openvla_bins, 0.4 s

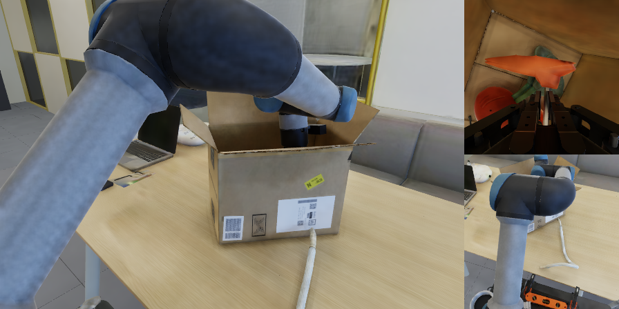R 183 79 875, 9 98 18, 53 11 -84, 9. Camera 538, 0 -92 -39

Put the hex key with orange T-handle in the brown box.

128 140 133 128 128 128 1
